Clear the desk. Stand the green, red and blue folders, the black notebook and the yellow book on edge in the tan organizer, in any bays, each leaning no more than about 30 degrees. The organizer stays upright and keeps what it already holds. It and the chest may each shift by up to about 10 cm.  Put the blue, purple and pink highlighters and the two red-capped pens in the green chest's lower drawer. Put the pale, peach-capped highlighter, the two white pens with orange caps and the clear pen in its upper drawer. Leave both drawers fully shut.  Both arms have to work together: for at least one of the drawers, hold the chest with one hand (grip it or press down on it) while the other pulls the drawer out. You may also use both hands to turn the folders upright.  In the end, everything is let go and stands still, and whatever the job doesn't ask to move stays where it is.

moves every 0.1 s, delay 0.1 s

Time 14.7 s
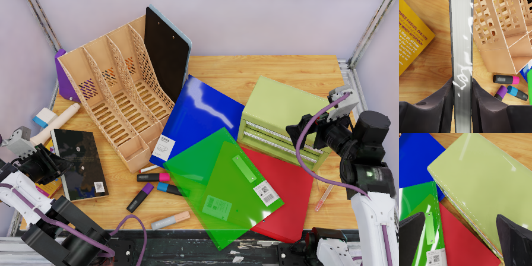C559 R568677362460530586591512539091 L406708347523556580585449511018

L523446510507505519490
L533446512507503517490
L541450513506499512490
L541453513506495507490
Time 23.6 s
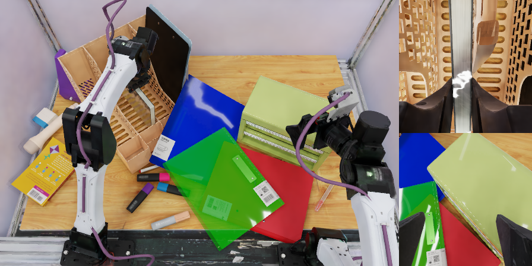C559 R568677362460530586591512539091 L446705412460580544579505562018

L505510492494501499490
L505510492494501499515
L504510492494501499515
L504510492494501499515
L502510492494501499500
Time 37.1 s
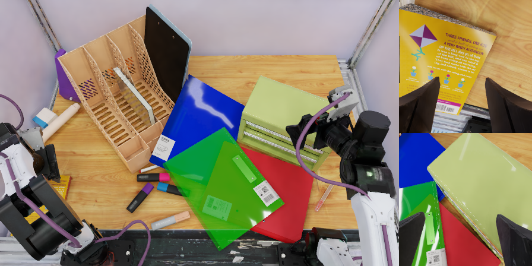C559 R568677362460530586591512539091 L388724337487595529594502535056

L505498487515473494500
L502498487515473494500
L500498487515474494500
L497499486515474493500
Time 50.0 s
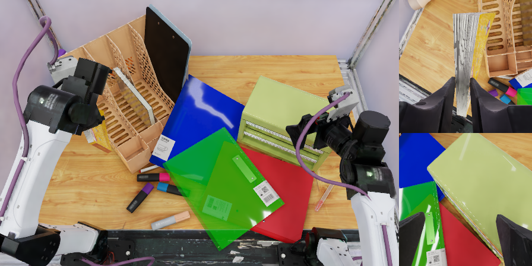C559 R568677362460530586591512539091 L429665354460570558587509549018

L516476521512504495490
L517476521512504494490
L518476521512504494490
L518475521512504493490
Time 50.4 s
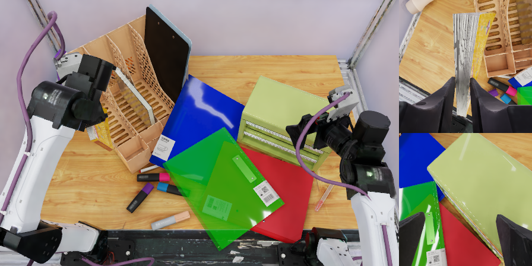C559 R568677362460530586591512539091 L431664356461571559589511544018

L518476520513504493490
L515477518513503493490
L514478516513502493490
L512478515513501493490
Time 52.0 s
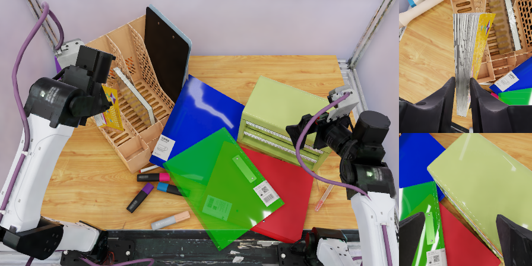C559 R568677362460530586591512539091 L436658362468565569591501542018

L499502499
L499502499
L499502499
L499502499
L499502499
L499502499
L499502499
L499502499
L499502499
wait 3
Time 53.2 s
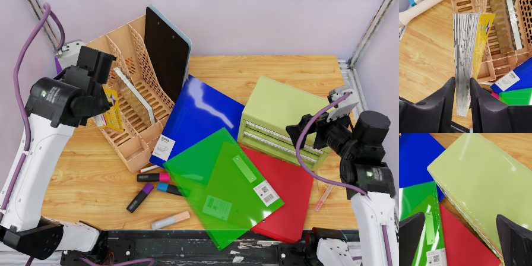C559 R568677362460530586591512539091 L436658362468565568591502542018

hold
L496508500496498498490
L491516501492496497490
L488521506489494496490
L485523511488493497490
L486518520490494497490
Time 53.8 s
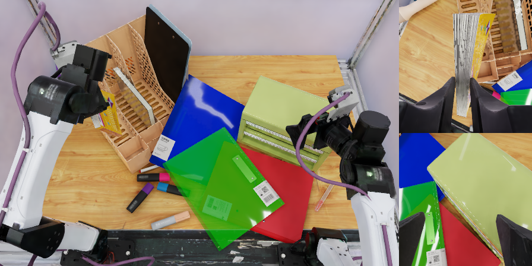C559 R568677362460530586591512539091 L433661362466569564589502545018

L487509526493494498490
L485499531497494498490
L484493534500495499490
L484495532500495499490
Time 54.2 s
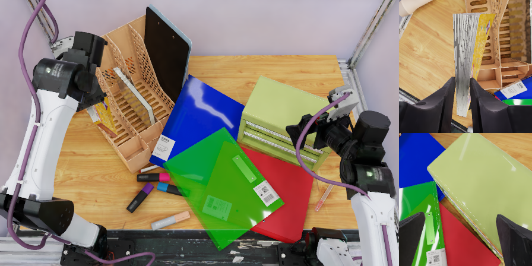C559 R568677362460530586591512539091 L428665370462574555585505552018

L485498530499496500490
L491503525497496500490
L495508520496497500490
L498513514495497500490
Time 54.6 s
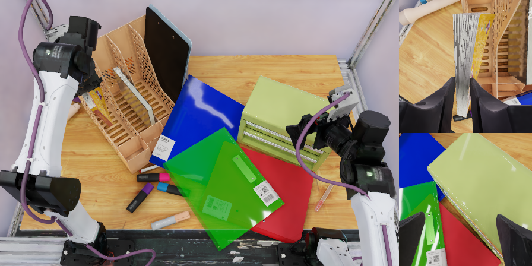C559 R568677362460530586591512539091 L424666380459575552582506557018

L498515511495496500490
L498514510495494500490
L498514512495493500490
L498514512495493500490
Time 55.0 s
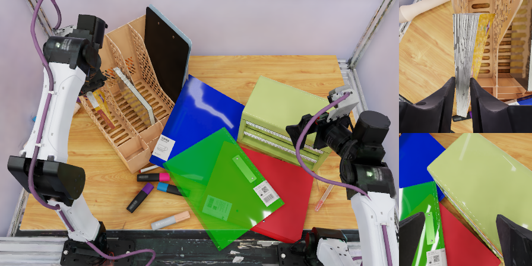C559 R568677362460530586591512539091 L425671383458578546581510558018

L497515511495493501490
L497517511495493502490
L498518512495494503490
L499519514495495504490
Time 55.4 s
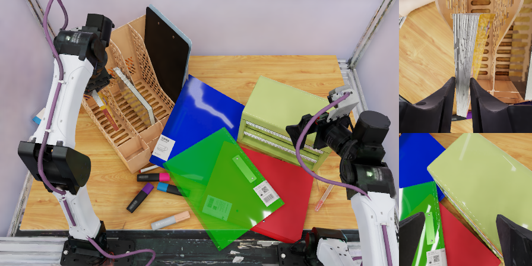C559 R568677362460530586591512539091 L426677388457581540579512560018

L500519514495497505490
L500516513496498505490
L499508508497498504490
L500505506499498503490
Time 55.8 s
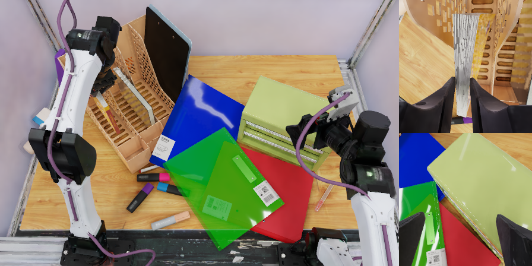C559 R568677362460530586591512539091 L426684392454582534577517561018

L499504504499498502490
L499506502498498502490
L499507502498498502490
L499509503498498501490
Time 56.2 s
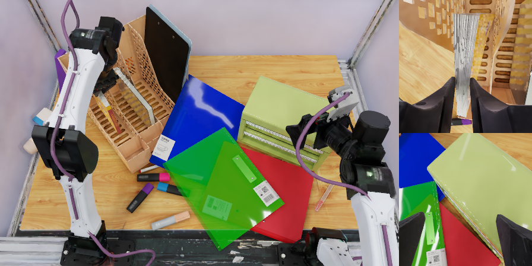C559 R568677362460530586591512539091 L426686393454582533577518561018

L500509503
L500509503498498500490
L501512503498498500490
L501512503497498500490
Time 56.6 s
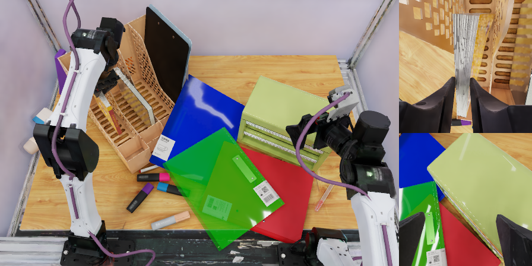C559 R568677362460530586591512539091 L427688394454583532577519561018

L501510502
L500507501
L500505500
L500503500
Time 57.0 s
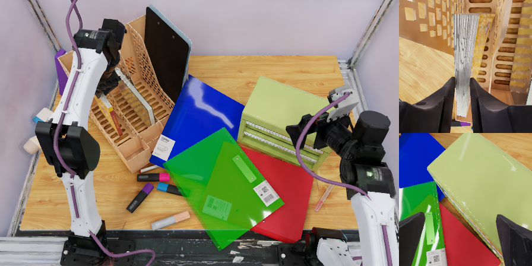C559 R568677362460530586591512539091 L427690394454583531576520561018

L500503500
L500503500
hold
hold
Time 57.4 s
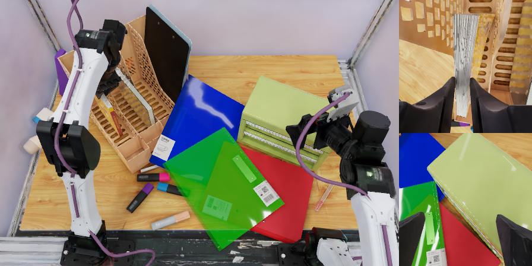C559 R568677362460530586591512539091 L427691395453583530576520562018

hold
hold
hold
hold
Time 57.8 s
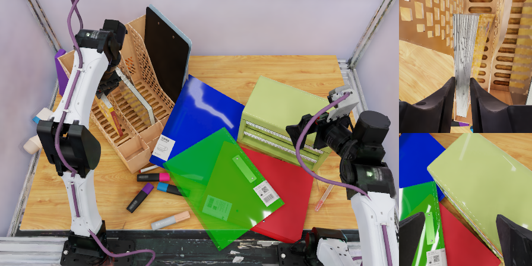C559 R568677362460530586591512539091 L427691395453583530576520562018

hold
hold
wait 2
L500499500501500500521
L500499500501500500521
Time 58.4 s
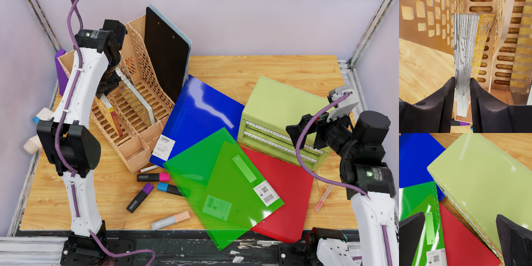C559 R568677362460530586591512539091 L427691394453583529576521562018

L500500500501500500520
hold
hold
hold
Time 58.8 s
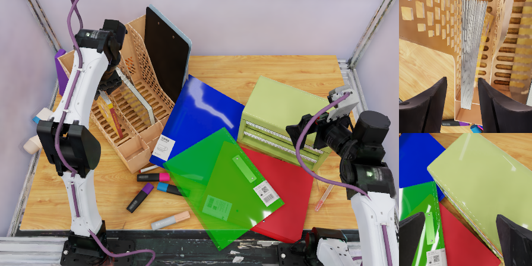C559 R568677362460530586591512539091 L427691394453583530576520562038

hold
L509489486505501504500
L518477474510503508500
L526465464515504512500
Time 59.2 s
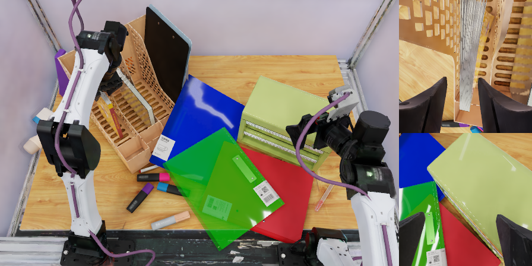C559 R568677362460530586591512539091 L428692393452583530576522562038

L529455465520505513500
L523463468520506514500
L518478471516507516500
L516497473511510517509
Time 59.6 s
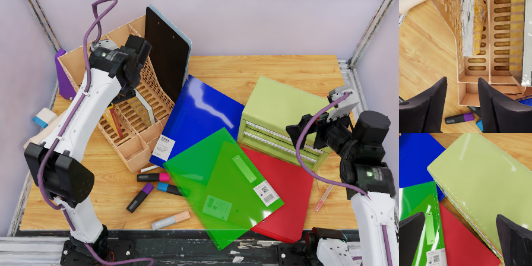C559 R568677362460530586591512539091 L439680380448571548580521556038

L516505476508513518509
L516509477507516517511
L517507478507518517506
L517506478507519518506
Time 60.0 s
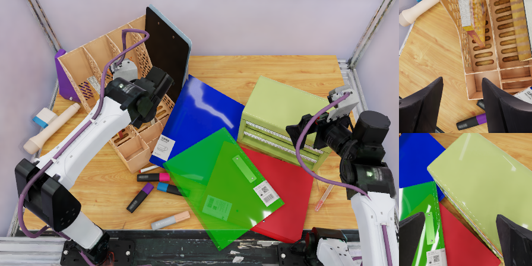C559 R568677362460530586591512539091 L446684369447560560584530544050

L518506478507519518500
L519508478506520519500
L519509477506520519500
L519509476506520519500
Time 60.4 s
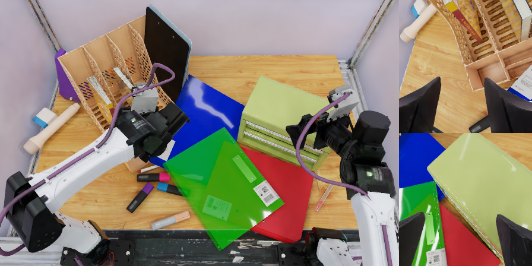C559 R568677362460530586591512539091 L453688360454549574587542526054

L519508476506519519500
L519508476506519519500
L518509475506519519500
L518510474506519519500
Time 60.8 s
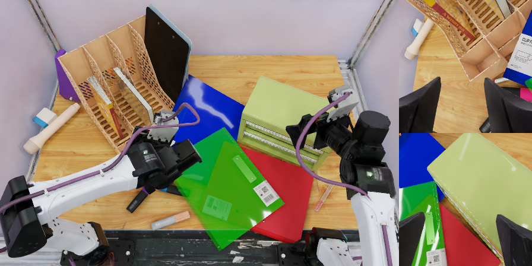C559 R568677362460530586591512539091 L459692352465541584584553510054

L518509474506519519500
L518509474506518519500
L518510473506518520500
L518512473506518521500
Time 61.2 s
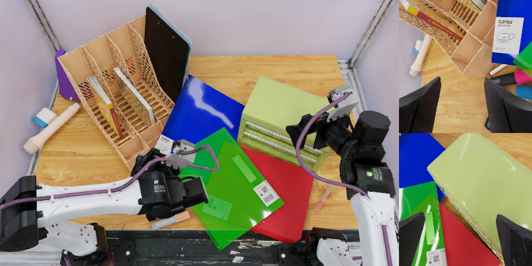C559 R568677362460530586591512539091 L468697341482532593575565492054

L517515472506519522500
L515515473506519522500
L516513473507519521500
L517513473507519522500
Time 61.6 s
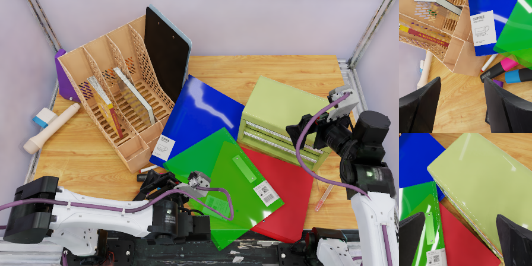C559 R568677362460530586591512539091 L475701333497528596563575480054

L518513472507519522500
L517514472507520523500
L518513473508520523500
L519514473508520523500
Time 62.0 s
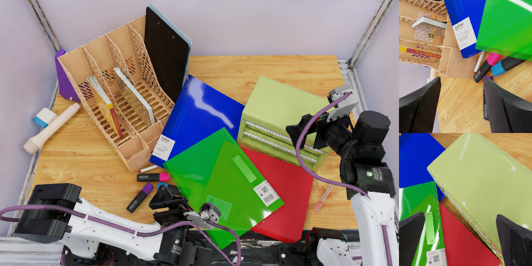C559 R568677362460530586591512539091 L482706322516526595543585470054

L522514473508521522500
L523515472508521521500
L523515471508522521500
L525516470508521521500
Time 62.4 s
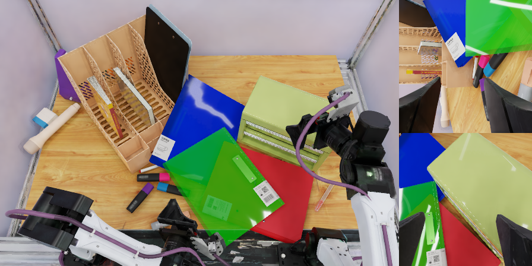C559 R568677362460530586591512539091 L487710314530526592523591467054

L525518469508522522500
L524521471507520521500
L523525473505519520500
L519531481504515516500
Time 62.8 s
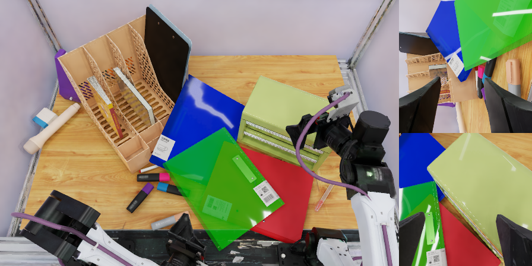C559 R568677362460530586591512539091 L495714303547526584499596471054

L515534487503511513500
L511532492502508510500
L509528495501505507500
L507524497500503505500
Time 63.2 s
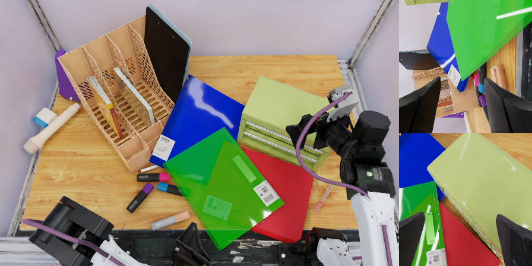C559 R568677362460530586591512539091 L498721300552529581487596474054

L505522498500502504500
L503521499500502504500
L502519500500502504500
L501519501500501504500
